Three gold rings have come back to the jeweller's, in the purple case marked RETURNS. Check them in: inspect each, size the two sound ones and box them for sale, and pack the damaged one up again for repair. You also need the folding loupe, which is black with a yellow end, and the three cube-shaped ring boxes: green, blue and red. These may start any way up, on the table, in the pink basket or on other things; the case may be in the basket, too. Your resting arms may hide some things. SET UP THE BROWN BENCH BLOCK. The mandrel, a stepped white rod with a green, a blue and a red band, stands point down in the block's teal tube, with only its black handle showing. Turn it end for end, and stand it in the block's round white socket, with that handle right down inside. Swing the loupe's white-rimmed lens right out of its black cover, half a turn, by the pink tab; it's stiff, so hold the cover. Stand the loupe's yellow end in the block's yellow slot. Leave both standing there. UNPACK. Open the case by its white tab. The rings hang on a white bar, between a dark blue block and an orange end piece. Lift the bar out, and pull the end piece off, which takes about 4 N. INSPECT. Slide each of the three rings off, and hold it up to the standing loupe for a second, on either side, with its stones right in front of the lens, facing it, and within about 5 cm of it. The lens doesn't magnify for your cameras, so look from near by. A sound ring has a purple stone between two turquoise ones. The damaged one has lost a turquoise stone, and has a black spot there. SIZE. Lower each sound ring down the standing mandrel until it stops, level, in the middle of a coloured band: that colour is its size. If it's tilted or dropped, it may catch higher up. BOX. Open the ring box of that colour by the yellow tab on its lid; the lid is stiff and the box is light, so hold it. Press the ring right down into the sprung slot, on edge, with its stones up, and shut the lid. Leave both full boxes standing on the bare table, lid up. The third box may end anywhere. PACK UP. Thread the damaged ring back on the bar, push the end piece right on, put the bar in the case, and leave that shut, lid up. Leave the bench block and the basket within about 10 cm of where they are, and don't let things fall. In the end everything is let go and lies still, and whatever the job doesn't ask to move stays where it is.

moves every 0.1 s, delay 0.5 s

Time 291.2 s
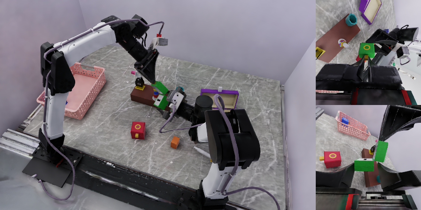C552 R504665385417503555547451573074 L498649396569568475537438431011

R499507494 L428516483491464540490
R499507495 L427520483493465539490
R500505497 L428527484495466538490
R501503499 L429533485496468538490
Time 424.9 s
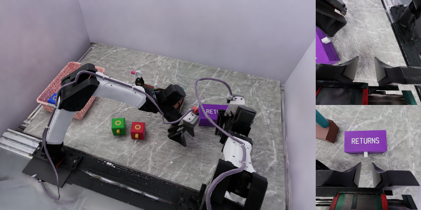C552 R565682366507558581600502491035 L533687350568550447440497420056

hold
hold
hold
hold
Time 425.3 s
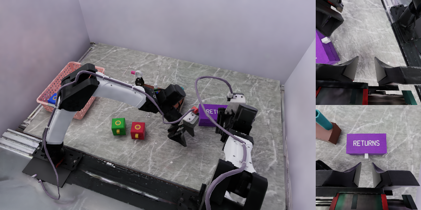C552 R565679367505557582600502493035 L533687350568550447440497420056

hold
hold
hold
hold
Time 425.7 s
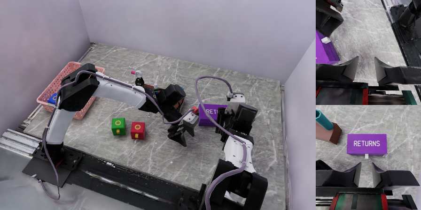C552 R565679368504556582600502494035 L533687350568550447440497420056

hold
hold
hold
hold
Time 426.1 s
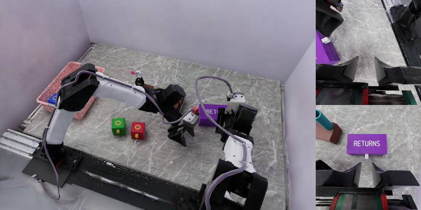C552 R565679368504556582600502494035 L533687350568550447440497420056

hold
hold
hold
hold
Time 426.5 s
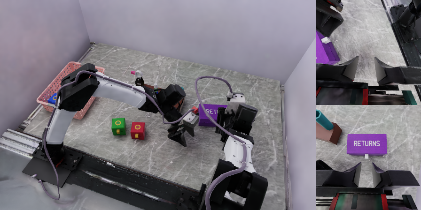C552 R565679368504556582600502494035 L533687350568550447440497420056

hold
hold
hold
hold
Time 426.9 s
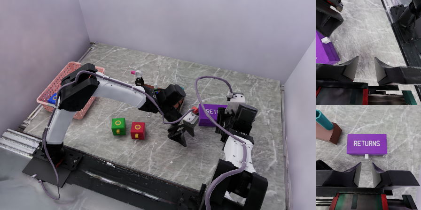C552 R565679368504556582600502494035 L533687350568550447440497420056

done
